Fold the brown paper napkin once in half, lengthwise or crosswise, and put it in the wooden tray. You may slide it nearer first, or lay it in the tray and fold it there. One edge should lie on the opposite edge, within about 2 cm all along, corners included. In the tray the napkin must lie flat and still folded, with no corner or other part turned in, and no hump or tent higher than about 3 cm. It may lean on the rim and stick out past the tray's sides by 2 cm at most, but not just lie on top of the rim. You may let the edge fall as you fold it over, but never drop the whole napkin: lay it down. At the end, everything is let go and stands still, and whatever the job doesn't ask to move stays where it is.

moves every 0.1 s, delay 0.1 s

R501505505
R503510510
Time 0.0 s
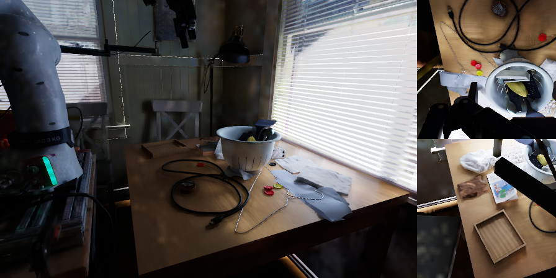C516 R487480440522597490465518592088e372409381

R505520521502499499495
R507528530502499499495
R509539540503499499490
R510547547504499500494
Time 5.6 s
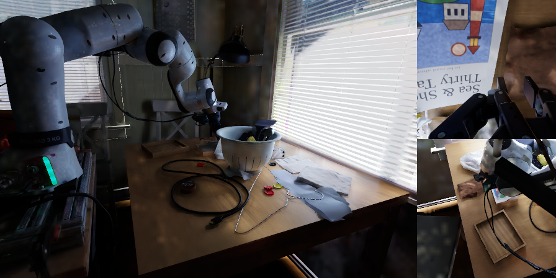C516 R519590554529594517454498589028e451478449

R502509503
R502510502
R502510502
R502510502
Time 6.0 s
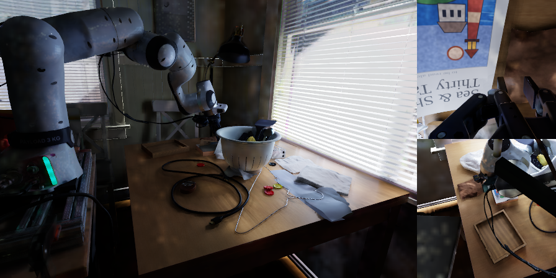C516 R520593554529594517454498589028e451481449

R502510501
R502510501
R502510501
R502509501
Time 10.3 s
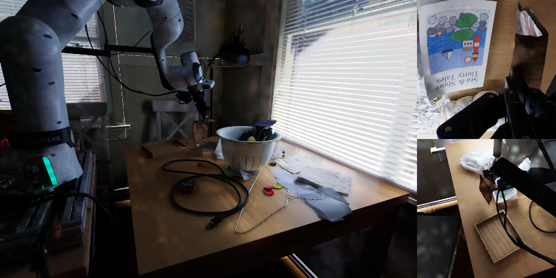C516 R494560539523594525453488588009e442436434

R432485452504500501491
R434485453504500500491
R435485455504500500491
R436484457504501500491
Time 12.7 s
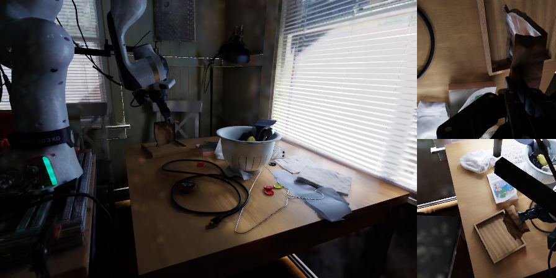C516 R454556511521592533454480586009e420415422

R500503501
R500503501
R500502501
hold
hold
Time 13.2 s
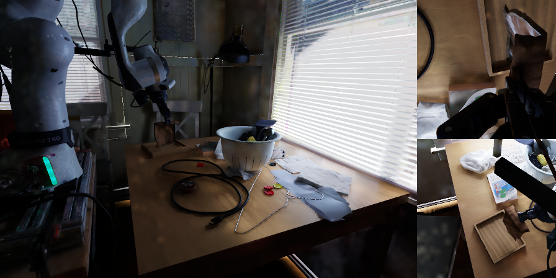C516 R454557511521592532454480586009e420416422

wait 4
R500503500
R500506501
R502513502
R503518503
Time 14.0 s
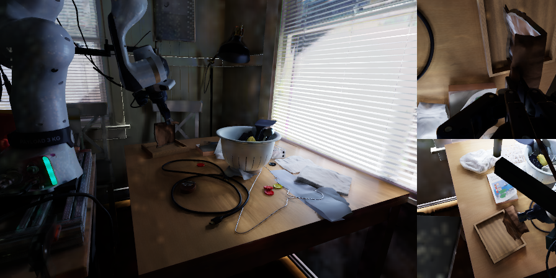C516 R454558511521592532454481587009e420416424

R501523508
R498525512
R493525518
R490524522
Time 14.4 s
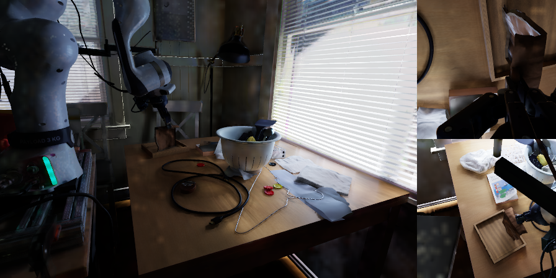C516 R454564513521592531454481587009e419420430

R488524524
R488523524
R488524523
R489524522
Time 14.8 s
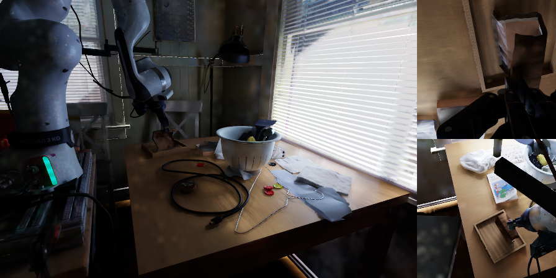C516 R450570519522592531454481587009e417425438

R490524520
R492523518
R494523515
R495522512500499501492
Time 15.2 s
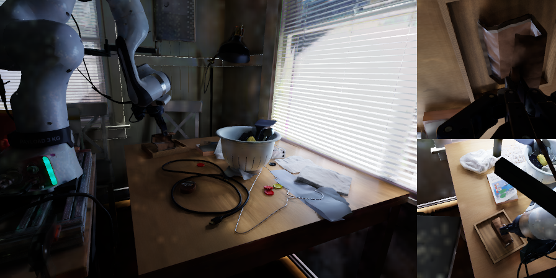C516 R446576524522592531454481587009e415430445

R496522510e497518517
R496521509499499500492
R499518504
R501515500499499500492
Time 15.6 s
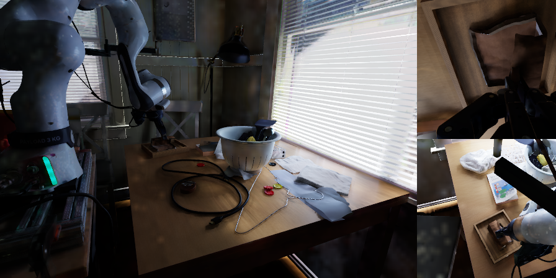C516 R445582527522593530454482587009e413435449

R505512494498499500492
R507509490
R510509486498499500492e492507507
R511509484e488508509
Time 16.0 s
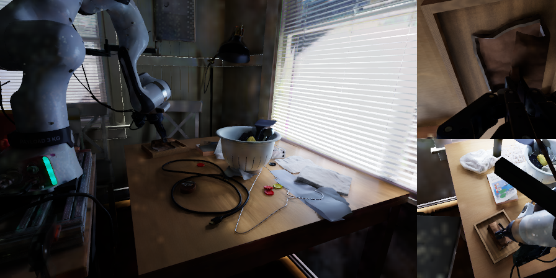C516 R447585525523593529454484588009e412437452

R508512484498499499492
R504515483498498499492
R502515486
R502514487498499500492e491512510
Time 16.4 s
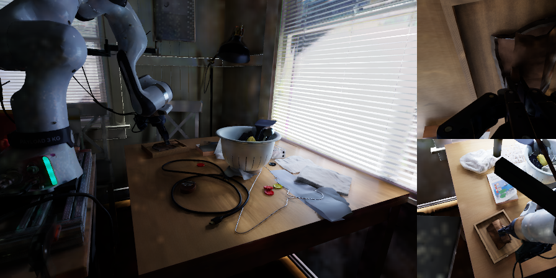C516 R450588522525593528453486587009e408440454

R501510490e498508505
R501505493
R501502496
R501500498
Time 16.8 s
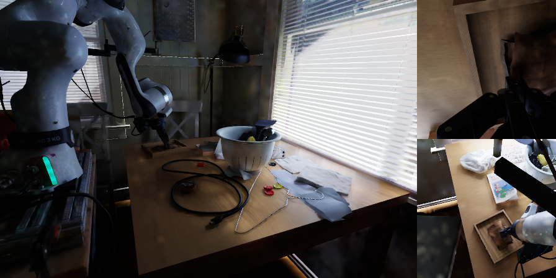C516 R450590520525593526454488588009e406442456

hold
R499501498
R500501498
R500501498
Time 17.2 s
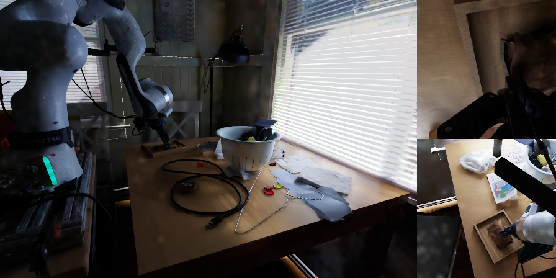C516 R450590520525593526453488588009e406442456

hold
hold
R500501499500500501520
R500500500500500501520
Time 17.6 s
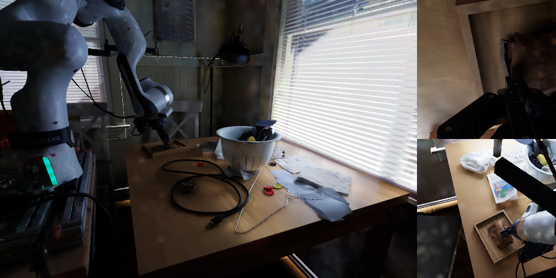C516 R450590519524593526453487587010e406442456

R500500500500500501519
R499500501500500501509
R498499502
R498498502e497499500
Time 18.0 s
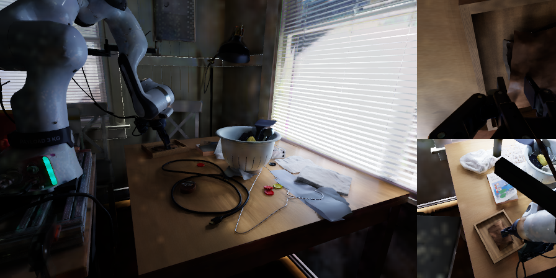C516 R450591519523594527454487588028e407442456

R499497501e496499500
R500497499e495499500
R500498495e494498500
R501498493e495498500
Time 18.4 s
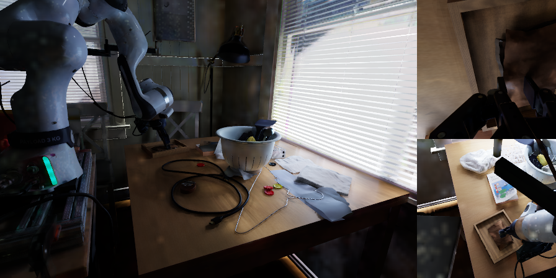C516 R450591521523593527453486587028e408442456

R501498494e495499500
R500498496e495500501
R500493499e500495497
R500488501e505490492
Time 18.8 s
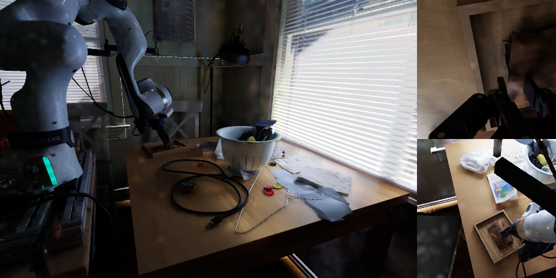C516 R450590519523594526453487587028e408440455

R500479498
R501471495
R502463486
R502458477
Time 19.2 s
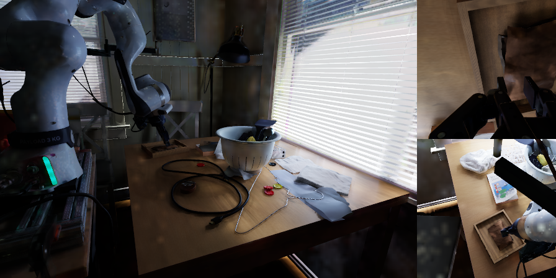C516 R450584519524594526454487588028e410435450

R501458472
R500460470e511463457
R499468475
R500474480
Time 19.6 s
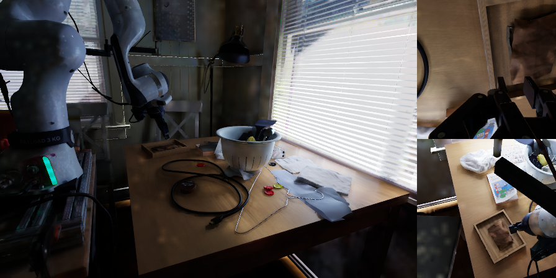C516 R450573511523594526453487588028e412425440

R501483488
R501492495
R501497499
R502500502
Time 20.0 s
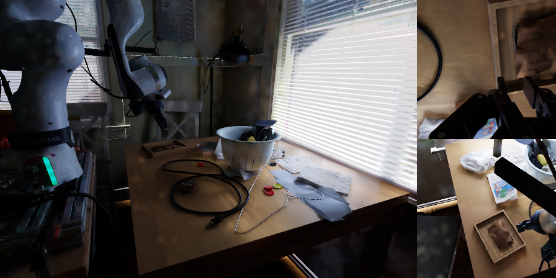C516 R450569508523594526454487588028e414420434

R503501503
R504501503
R504501503
R504501504
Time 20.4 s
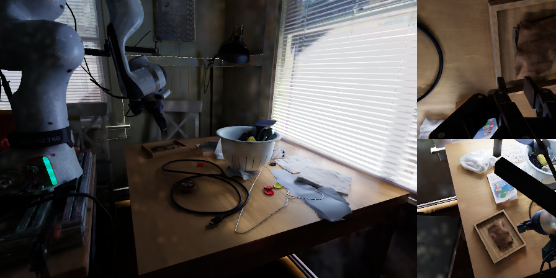C516 R450569507523594526453488587028e414420433

R503500505
R502501505
R500501504
R499502502
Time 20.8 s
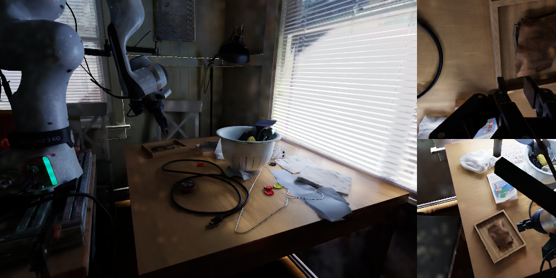C516 R451568508524593526453487587028e414420433

R499503501
R499503501
R499503501
R499502501
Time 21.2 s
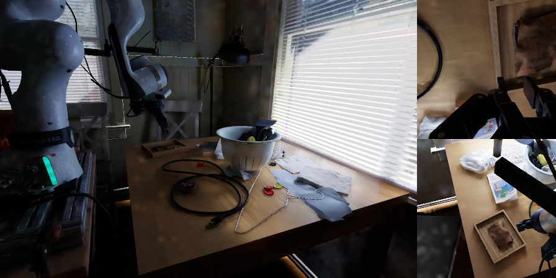C516 R451569508524594526454487588028e414421434

R499501501
R498500501
R498500501
R498499501
